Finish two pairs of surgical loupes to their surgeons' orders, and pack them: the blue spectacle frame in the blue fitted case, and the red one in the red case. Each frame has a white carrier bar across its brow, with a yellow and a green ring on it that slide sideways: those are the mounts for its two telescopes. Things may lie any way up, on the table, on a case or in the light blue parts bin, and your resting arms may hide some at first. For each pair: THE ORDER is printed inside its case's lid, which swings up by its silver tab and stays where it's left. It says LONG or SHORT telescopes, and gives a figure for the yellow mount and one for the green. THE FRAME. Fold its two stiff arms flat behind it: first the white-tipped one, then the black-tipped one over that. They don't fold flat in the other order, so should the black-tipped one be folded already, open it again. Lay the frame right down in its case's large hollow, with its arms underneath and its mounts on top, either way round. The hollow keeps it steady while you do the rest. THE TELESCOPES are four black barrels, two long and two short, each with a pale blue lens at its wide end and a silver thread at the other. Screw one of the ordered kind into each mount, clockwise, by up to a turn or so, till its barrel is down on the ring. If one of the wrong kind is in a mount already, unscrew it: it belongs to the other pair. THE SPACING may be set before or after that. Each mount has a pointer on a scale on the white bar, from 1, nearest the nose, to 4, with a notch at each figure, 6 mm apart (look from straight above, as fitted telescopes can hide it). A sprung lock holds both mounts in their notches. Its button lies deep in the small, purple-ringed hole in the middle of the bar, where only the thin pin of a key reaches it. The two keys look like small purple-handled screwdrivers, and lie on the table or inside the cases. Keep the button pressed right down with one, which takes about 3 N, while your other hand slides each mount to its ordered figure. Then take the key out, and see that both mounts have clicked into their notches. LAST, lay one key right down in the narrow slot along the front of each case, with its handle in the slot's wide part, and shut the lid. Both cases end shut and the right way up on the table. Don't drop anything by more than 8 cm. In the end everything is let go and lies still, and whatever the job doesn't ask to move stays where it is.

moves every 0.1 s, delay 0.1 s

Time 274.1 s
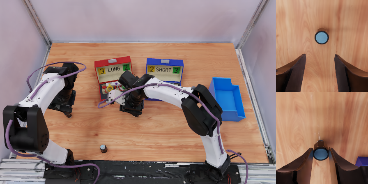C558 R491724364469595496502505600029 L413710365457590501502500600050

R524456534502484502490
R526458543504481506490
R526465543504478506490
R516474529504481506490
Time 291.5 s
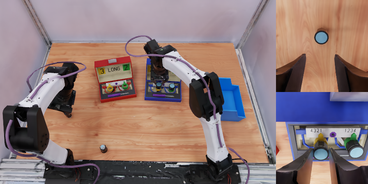C558 R519717404502594534600497502029 L414710365457590501502500600050

R491497503502469505490
R491496503502469505490
R492496502502469505490
R494496499501469505490
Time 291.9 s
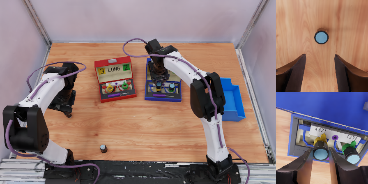C558 R518717404493594532596498528029 L414710365457590501502500600050

R495497497500469504490
R496497495499468504490
R497497493499468504490
R499498490497469503490
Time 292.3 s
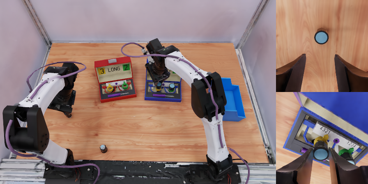C558 R518717403484595528585499552029 L414710365457590501502500600050

R501498487496469503490
R501498486496469503490
R502498486496469503490
R502497486496469503490
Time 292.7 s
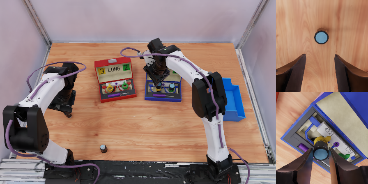C558 R517717403477594524571499570029 L414710365457590501502500600050

R502497486496469502490
R502497486496469502490
R502497488496469502490
R502498488496470503490
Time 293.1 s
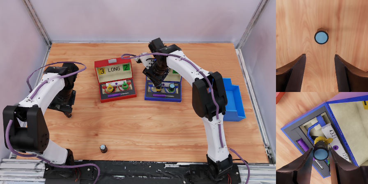C558 R516717402471594516547499588029 L414710365457590501502500600050

R502498488495470503490
R502499487495470503490
R501499487495470503490
R502500487496470503490
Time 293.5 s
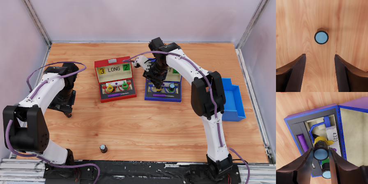C558 R516717401468595508526500597029 L414710365457590501502500600050

R502500487496470504490
R502500488495470504490
R503500488495470504490
R503501488495470504490
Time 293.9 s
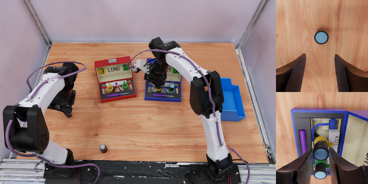C558 R516717400467594498497501600029 L414710365457590501502500600050

R503501487495470504490
R504501489496470503490
R505501489496470503490
R506501490496471502490
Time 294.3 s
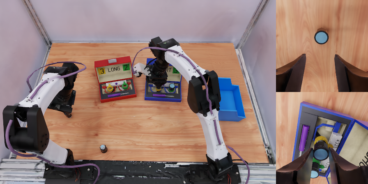C558 R516717400469594489471502596029 L414710365457590501502500600050

R507501491497472502490
R505502494498480502490
R504502498499487503490
R502502502500493503490
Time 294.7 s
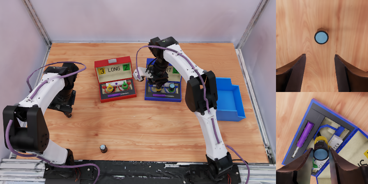C558 R516717399471594484455501589029 L414710365457590501502500600050

R502502502500496503490
R502502502499497503490
R502502502499497503490
R502502502499498503490
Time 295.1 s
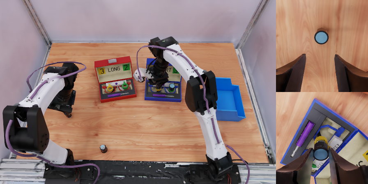C558 R516717399471594483453501588029 L414710365457590501502500600050

R502502502499498503490
R502502502500498503490
R502502502499498503490
R502502502499498503490
R502502501499498503490
R502502502499499503490
R500500500500500500490
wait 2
R502500502
R501500502
R502500502
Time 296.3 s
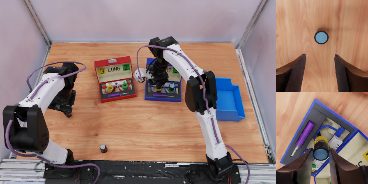C558 R516717399471594483453502588029 L414710365457590501502500600050

R502500502
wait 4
R500501501
R499501502501500501490
R499501501
R500502499500500500490
R498502503501502503490
R495502508502503507490
R496503509503510506490
R497503510503517504490
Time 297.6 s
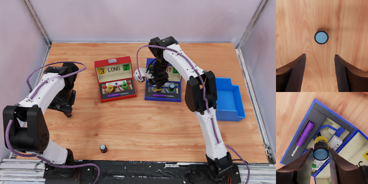C558 R516717399469594484456501590029 L414710365457590501502500600050

R497502511504523502490
R498502512504527501490
R499502512504529500490
R499501512504530500490
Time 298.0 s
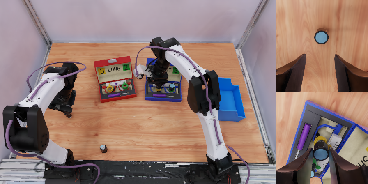C558 R516717400466594491475500597029 L414710365457590501502500600050

R500500512504531500490
R501499512504531500490
R501498512504532500490
R501498512504532500490
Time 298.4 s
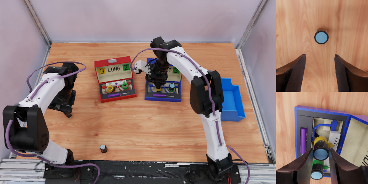C558 R516717401464593500502501600029 L414710365457590501502500600050

R501497512504532499490
R501497511505532499490
R501497511505531499490
R502497510506531499490
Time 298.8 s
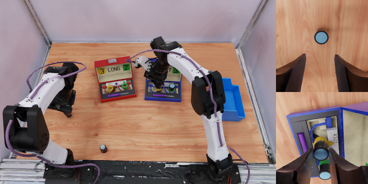C558 R516717402466594509531502595029 L414710365457590501502500600050

R502497510505532499490
R502496510505532499490
R503496510505532499490
R503496509505532499490
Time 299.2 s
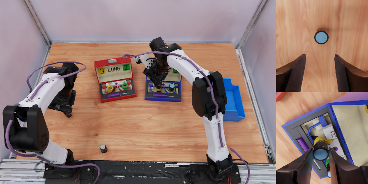C558 R517717403471594517556502583029 L414710365457590501502500600050

R503496508505532500490
R504496508505532499490
R506496504504532498490
R507497500502532497490
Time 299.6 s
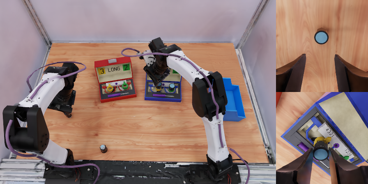C558 R517717403478594525576501564029 L414710365457590501502500600050

R509497498502532497490
R510498496501532496490
R511498493500532496490
R512499491499532495490
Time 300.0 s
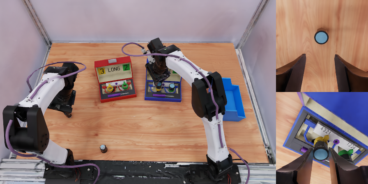C558 R518717404488595530593500537029 L414710365457590501502500600050

R511499491499532495490
R511501491499532495490
R511501491499532495490
R510501492499532495490
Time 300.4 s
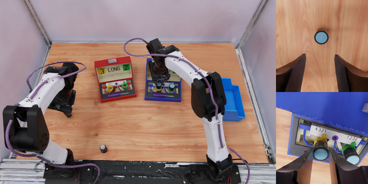C558 R519717404497594533599500510029 L414710365457590501502500600050

R510501492499532495490
R510501491499532495490
R510501490499532494490
R510502490498532494490
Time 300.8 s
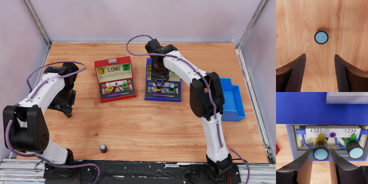C558 R520717404507594532598499482029 L414710365457590501502500600050

R509502490499531494490
R510502489498531495490
R510502488499531495490
R509502489499531495490
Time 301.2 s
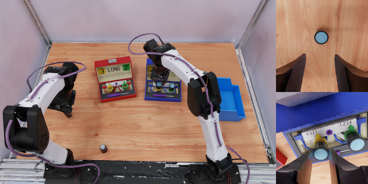C558 R521717404516594529591498459029 L414710365457590501502500600050

R509502489499532495490
R508502490499531495490
R507502489498530495490
R505503488498528496490
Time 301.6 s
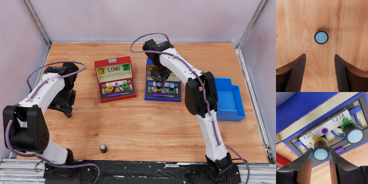C558 R522718403524594523576497435029 L414710365457590501502500600050

R502503491499520497490
R500503493500513498490
R497503497501507500490
R497503497501504499490
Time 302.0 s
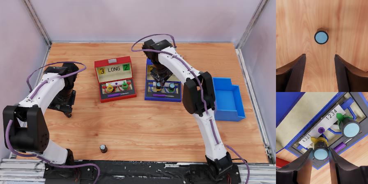C558 R522718403527594519564497423029 L414710365457590501502500600050

R497503497
R497503496
R497503496
R497503496
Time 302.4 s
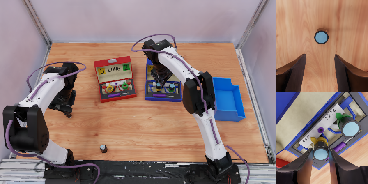C558 R522718403528594519563497422029 L414710365457590501502500600050

R497503497
R500500500500500500490
hold
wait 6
R500500500500500500527
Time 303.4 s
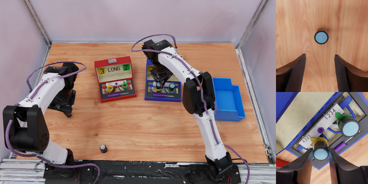C558 R522718403528594519562497422030 L414710365457590501502500600050

R500500500500500500527
R500500500500500500524
R500493501
R500489502
